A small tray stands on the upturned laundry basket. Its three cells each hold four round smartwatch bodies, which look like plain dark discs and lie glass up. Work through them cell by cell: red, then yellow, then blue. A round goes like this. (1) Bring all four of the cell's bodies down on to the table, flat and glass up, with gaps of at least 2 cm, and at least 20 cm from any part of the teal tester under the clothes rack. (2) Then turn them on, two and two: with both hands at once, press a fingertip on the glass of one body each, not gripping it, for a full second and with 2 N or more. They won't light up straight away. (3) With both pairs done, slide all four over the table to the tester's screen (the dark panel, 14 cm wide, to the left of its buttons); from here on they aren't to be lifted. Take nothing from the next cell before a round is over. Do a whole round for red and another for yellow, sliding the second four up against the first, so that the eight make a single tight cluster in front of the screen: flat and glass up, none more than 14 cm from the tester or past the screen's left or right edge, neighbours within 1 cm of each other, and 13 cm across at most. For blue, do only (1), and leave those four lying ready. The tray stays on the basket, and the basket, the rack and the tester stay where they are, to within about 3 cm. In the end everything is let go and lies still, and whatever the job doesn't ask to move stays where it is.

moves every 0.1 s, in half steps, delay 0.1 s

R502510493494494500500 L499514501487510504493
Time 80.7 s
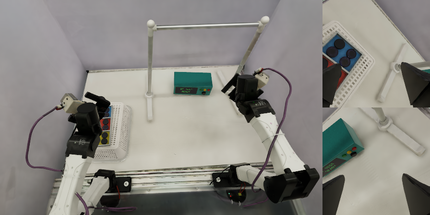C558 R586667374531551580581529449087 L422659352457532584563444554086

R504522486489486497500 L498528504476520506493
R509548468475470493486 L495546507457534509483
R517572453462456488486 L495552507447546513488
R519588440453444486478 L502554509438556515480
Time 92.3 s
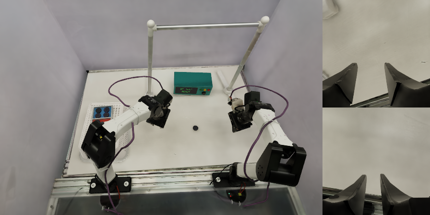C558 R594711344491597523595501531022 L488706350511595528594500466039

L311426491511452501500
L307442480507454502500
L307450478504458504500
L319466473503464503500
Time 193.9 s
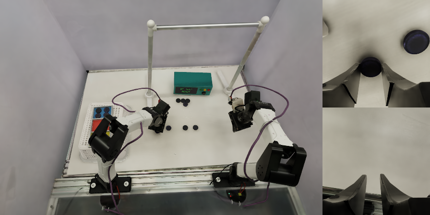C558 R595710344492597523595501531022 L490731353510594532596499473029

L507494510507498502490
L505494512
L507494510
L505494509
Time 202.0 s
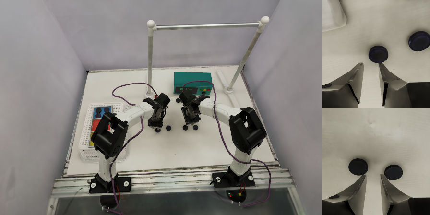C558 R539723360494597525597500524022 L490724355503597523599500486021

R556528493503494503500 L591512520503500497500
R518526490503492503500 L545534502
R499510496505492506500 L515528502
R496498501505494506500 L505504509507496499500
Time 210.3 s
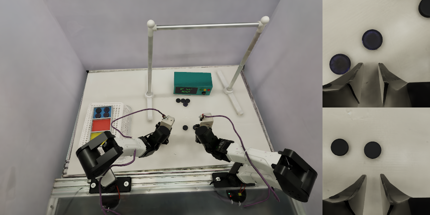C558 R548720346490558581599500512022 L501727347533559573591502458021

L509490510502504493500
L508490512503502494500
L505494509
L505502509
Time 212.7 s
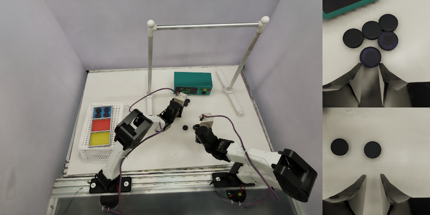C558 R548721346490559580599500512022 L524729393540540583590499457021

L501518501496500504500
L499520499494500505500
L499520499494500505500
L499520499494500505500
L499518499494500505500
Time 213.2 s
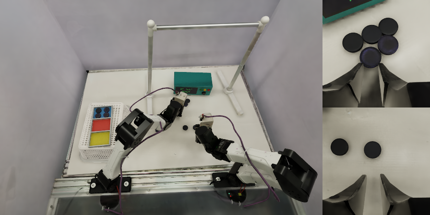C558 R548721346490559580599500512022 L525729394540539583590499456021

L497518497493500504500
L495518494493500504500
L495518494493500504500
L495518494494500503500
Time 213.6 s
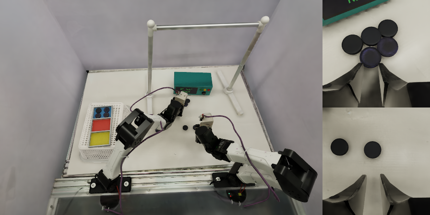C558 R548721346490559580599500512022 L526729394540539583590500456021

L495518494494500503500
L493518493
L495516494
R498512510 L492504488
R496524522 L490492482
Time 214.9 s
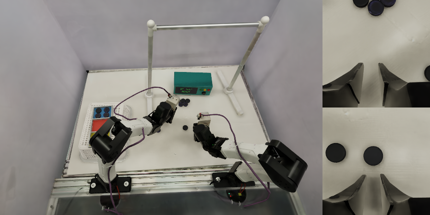C558 R547725349491559580599499512022 L505719370544556570585500447021

L412448391504530496500
L419446398507530496500
R506510503 L435462413509530495500
R505518506 L446482422509528495500
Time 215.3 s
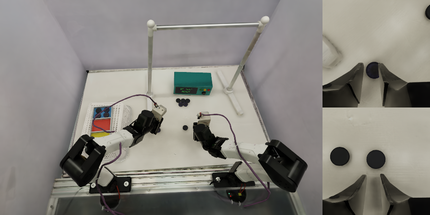C558 R546724350489558581599501512022 L491717354549560563580499440021

R505522512 L466508444507524496500
R501522516 L479522459509522498500
R496518531 L497510481512518495500
R492516542 L507494496517516492500
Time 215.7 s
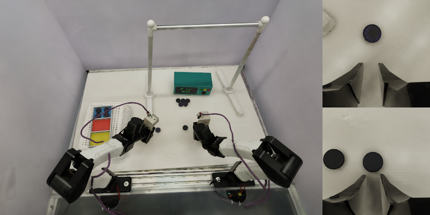C558 R547728352491559580599500511022 L482723343552565555574496433021

R487510566 L516474512522512488500
R482504581 L519464521523508487500
R481504595501494499500 L519462524522506488500
R481506598500494497500 L519462524522504488500
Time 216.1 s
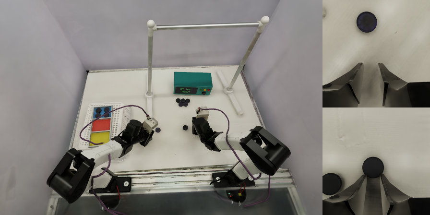C558 R546729362492557582600501509022 L481726340554566552572496430021

R481506601500492497500 L517462522522504488500
R479508600500494497500 L517462522522504488500
R481508593501494499500 L517464522520504490500
R483510586501494499500 L515466519519502491500
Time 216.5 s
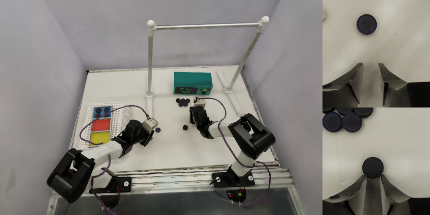C558 R544729379491555583600501510022 L481725341555564553571497430021

R485510567500494497500 L513470518515502492500
R489512556500494497500 L508478512510500493500
R491514535497494497500 L505488506
R495514524496496498500
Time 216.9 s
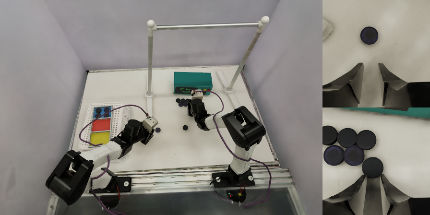C558 R542729392490551585599501511022 L483721344558558557570499429021

R497514511494496497500
R497514503494498497500 L500504497
R497516497493498498500 L500504497
R497516497493498498500 L500504497
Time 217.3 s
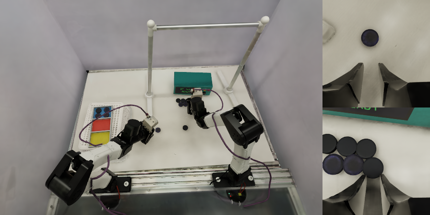C558 R542729394490551586599501511022 L483721344558557557570499429021

R497516497493498498500 L500504497
R497514497493498498500 L500504497
R499514496493498498500 L499504499
R500514492493498498500 L499504499
R502514490493500498500 L499504499
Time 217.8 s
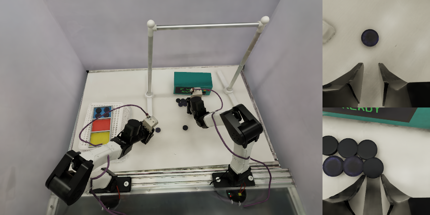C558 R541729395489550586599501512022 L483721344558557557570499429021

R502514490493500498500 L499504499
R502514490493500498500 L499504499
R502514490494500497500 L497504500
R502514490494500497500 L499504499
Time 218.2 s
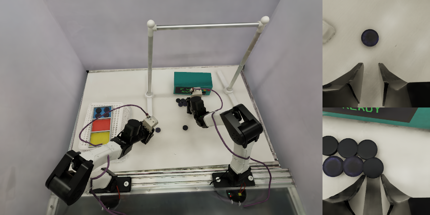C558 R541729395489551585599501512022 L483721344558557557570499429021

R502514490 L499504499
R502514490 L499504499
R503514492 L499504499
R502514490 L499502499
R502514490 L499502499
R502512490
R502514490
R502514490
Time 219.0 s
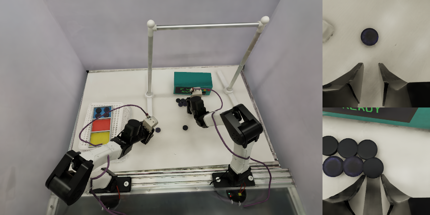C558 R541729395490551585599501512022 L483721344558558557571499429021

R502514490
R502500485 L508510512501504501500
R504488480 L514522522
R506454465494502497500 L518526529
R508422449493504498500 L525512539507506496500
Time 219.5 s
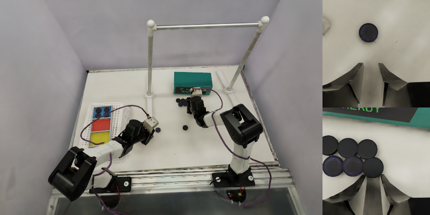C558 R541729394490552585599500512022 L483726343556562554571497429021

R500396416497510500500 L526484541515506492500
R484372396504516504500 L525468539518506490500
R465396369507520505500 L518468529515504492500
R462430354506526503500 L516468526513504494500
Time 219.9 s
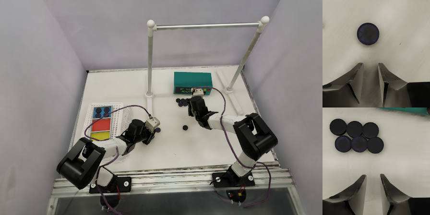C558 R540718382490558581599500512022 L484730345557563553570497429021

R473470351503532500500 L514472525513504494500
R483490356501536499500 L514472525513504494500
R495500381506538500500 L512474522512504495500
R501504402510538502500 L508480517507502496500
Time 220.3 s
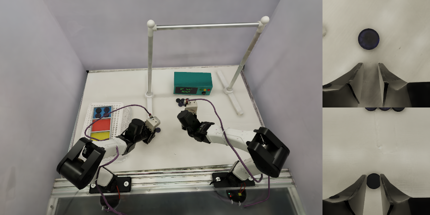C558 R530715357494562578600498509022 L485728346558561554569498428021

R509510438514536504500 L506496513
R510518461515532505500 L507508510
R511516485517526506500 L510518508
R507508496518522508500 L511522509
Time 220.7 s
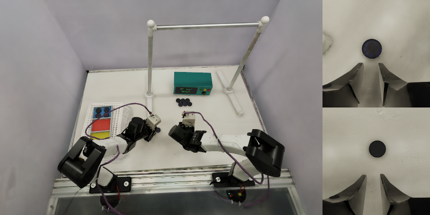C558 R529720345504564577600496499022 L487726349560558555569499427021

R507494505518516508500 L522518518
R504484510519512507500 L533516527
R502480511518508505500 L548512541503500497500
R502478511518508505500 L557508548
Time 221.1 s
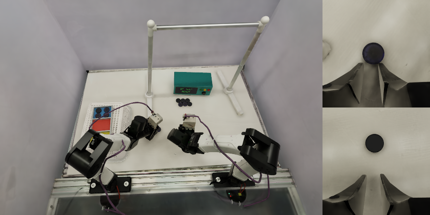C558 R530723343507564577600497493022 L490730353560558555568499427021

R502478511518506505500 L568504554504498496500
R502478511518506502500 L571506557503496497500
R501478510517504504500 L572508559502494496500
R495478513515504505500 L573506563502492496500
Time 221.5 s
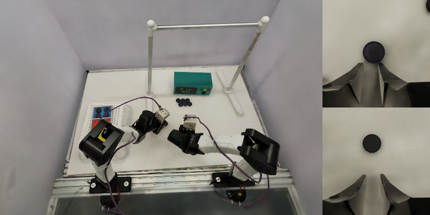C558 R531723343508562578600496492022 L500729362562555556567500425021

R497480511511504506500 L572510562502492496500
R497484508507502505500 L573510560503492494500
R497490503 L571514557502494493500
R499496501 L571512557502494493500
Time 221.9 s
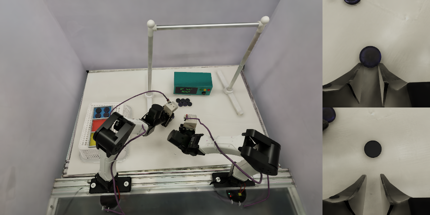C558 R530720345509558581600499490022 L512729374564550558567501426021

L565514551502494493500
R500504497 L562514544500494494500
R500504497 L551516532500494494500
R500504497 L541516525499494496500
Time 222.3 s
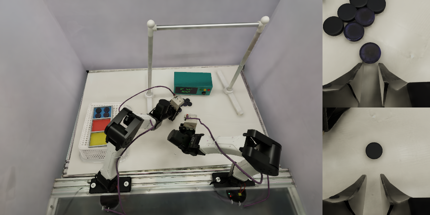C558 R530720345508557582600500490022 L522729384566545560567500426021

R500504497 L529518514497494497500
R500504497 L522518507496494498500
R500504497 L514518498496494501500
R500504497 L509518492494494503500
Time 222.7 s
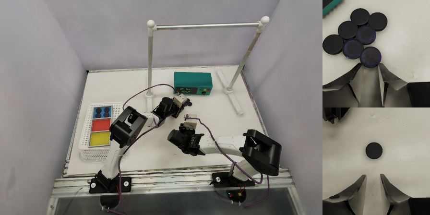C558 R530720345508557582600500490022 L526729389567542561567500426021

R500504497 L505518490494494503500
R500504497 L503518489494494503500
R500504497 L503518489494494503500
L503518489494494503500
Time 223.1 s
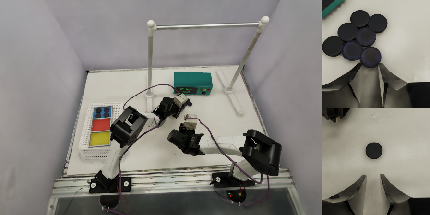C558 R530720345508557582600500490022 L527729389567542561567500426021

L503518489494496503500
L501518489494498503500
L498518491494498503500
L496518493494500503500
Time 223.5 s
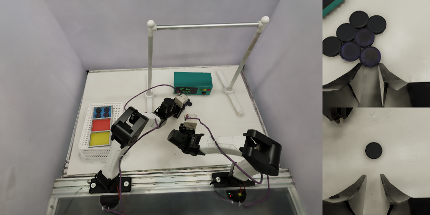C558 R530720345508557582600500490022 L528729389566541563569500428021

L496518493494500503500
L496516493496502504500
L496516493496502504500
L496516493496502504500
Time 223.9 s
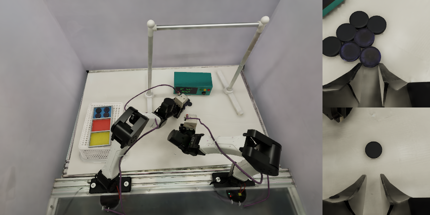C558 R530720345508558581600499490022 L528729389566541563569499428021

L495516494496500504500
L495516494
L496516493
L495514494
L495514494
R501510513501506501500 L491502490
R500522524501510501500 L485490484
R501528531501510501500 L467462473493498504500
R495522537503508506500 L451432461491496505500
R493504534507506510500 L406408456481482509500
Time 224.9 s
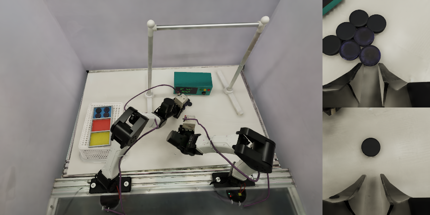C558 R531726346512559580599494489022 L526729386565545562569499428021

R490492528507504510500 L374384465475468509500
R491490519505502509500 L348368484474456507505
R495492515503502506500 L324364503476448506505
R496494514503502506500 L310382502473444509508
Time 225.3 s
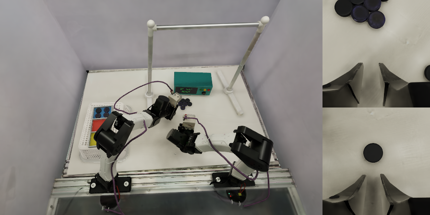C558 R530726347511558580599497488022 L511720379555559560577494436023

R499494514504504504500 L308402493467444511505
R498494513504502504500 L315404487467446511508
R500494508 L319392488470448511505
R501502510501502501500 L318386487474448510508
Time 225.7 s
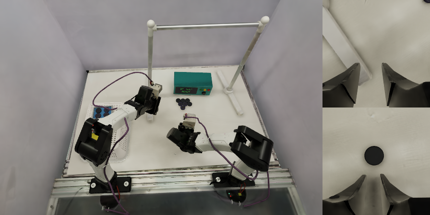C558 R530725349511558581599499487022 L483711378533575557591491460032

R502508511 L315388484473450511505
R505514514500504500500 L313406478474450513500
R503520516499504499500 L310420472472452514500
R504520526500508500500 L320446468472454514500
